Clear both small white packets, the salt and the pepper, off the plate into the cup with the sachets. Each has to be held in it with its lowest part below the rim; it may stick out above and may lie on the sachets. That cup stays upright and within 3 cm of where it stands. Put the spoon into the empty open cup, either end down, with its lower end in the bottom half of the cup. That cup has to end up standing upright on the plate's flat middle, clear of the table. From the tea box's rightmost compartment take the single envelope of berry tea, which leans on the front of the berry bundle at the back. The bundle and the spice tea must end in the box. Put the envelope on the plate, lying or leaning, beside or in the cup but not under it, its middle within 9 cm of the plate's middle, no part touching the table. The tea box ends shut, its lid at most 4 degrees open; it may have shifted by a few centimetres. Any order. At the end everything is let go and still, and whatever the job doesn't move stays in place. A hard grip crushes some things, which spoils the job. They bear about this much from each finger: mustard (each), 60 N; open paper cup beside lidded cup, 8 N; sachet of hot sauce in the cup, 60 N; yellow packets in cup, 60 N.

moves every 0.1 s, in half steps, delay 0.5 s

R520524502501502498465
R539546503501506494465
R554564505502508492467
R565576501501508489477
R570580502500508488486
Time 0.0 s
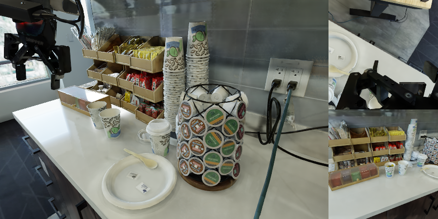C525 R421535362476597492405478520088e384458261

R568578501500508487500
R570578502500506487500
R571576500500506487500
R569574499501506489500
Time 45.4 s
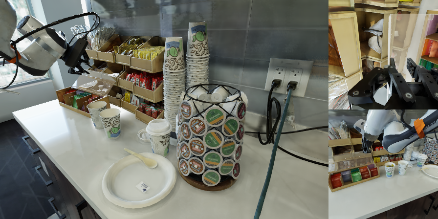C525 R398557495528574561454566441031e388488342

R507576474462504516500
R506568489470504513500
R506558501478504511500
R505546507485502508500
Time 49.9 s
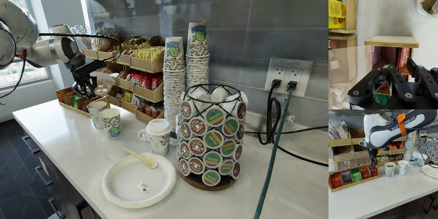C525 R401587481514597517442522422031e393504351

R502512505502498501500
R502524508502496501500
R502534508
R501540507
R497542505505496498500
R495540504509496496500
R490532497510498494500
R488520489509498491500
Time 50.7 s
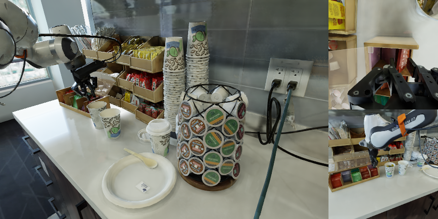C525 R402589481514598517442522422031e393504351

R488506484508500493500
R489500483508500493500
R491500484508500493500
R492504485509500491500
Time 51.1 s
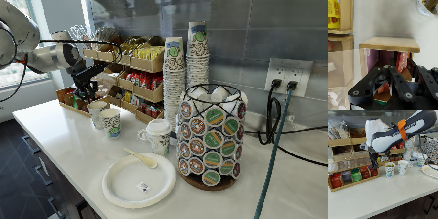C525 R401595481514597520443524422031e393503351

R493508487507500492500
R493512492507500492500
R496508495506498494500
R497504501505498496500
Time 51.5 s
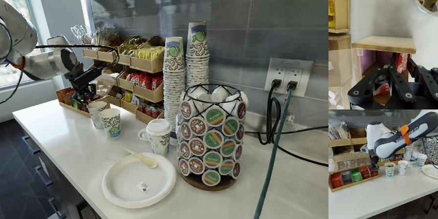C525 R399596479516596524443529423031e393500350

hold
R498496504
R497494505
R497494505
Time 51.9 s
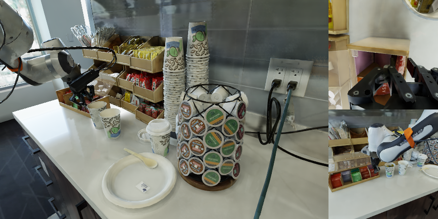C525 R399598477519595526444532423031e392498348

R497496505
R498498504
hold
hold
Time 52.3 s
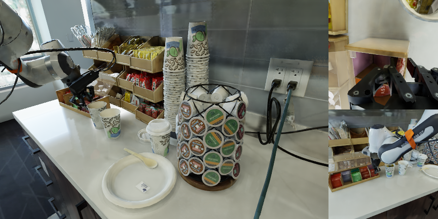C525 R399598477519594526445533423031e392497348

R501502503500500500469
R501500503500500500469
R501500503500500500471
R503500504500500500479
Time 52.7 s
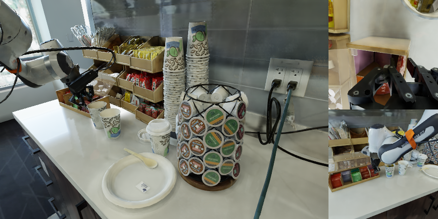C525 R398598478520594527445534424031e391497348

R503500504501500498479
R501500503504500497479
R499490502510500494490
R498480499515500490490
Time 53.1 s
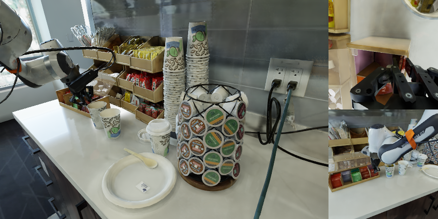C525 R399598478520594528445534424021e391497348

R498472495519500485490
R499468493523500483490
R500470496526500482490
R500474496526500482490
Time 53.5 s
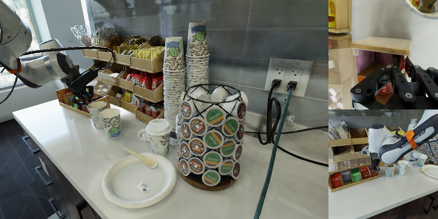C525 R399598479521593529446536424020e391496348

R504484497522502485490
R506490501518502487490
R508494507511500492490
R510496510506500497490
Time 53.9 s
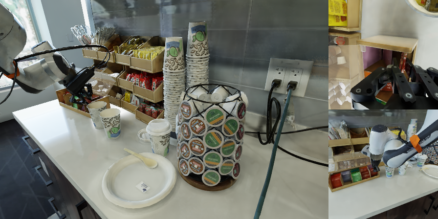C525 R399594480529587540450550429020e387493346

R507498508
R505500507
R503500506
R502502505
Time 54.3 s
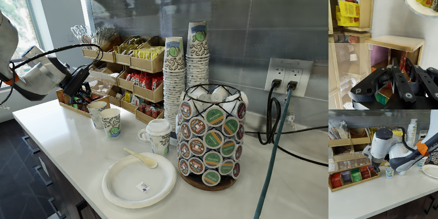C525 R400592480536579549454561435020e383491345

R502502505
R502502505
R502502505
R502502505
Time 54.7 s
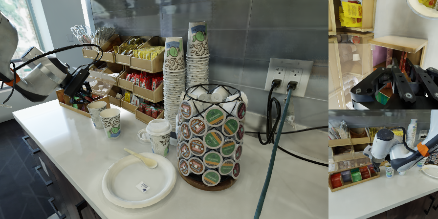C525 R401592481536579550454562436020e383491345

R502502505
R502502505
R502502505
R502502505
R502502505
R502502505
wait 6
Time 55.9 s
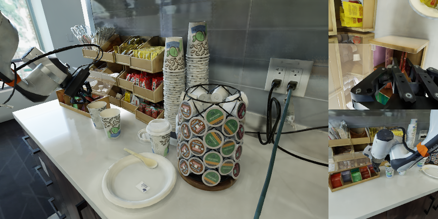C525 R401592481536579550454562436020e383492345

R503502504
R505506507
R505512507
R503518506
R501516503
R501518503
R499518502
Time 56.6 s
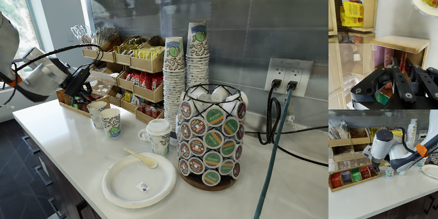C525 R402592482536578550454562437020e383492346

R499514502
R501516503
R501516503
R501512503
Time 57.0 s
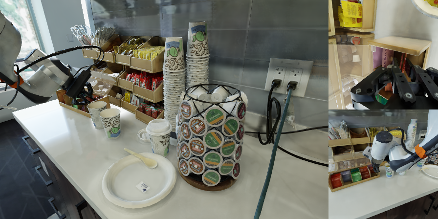C525 R402594482537579550454562436020e383494346

R501508503
R501504503
hold
hold
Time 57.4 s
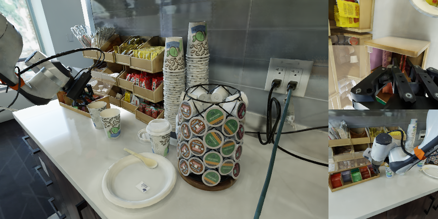C525 R402597482537579549454561436019e383495347

hold
hold
hold
hold
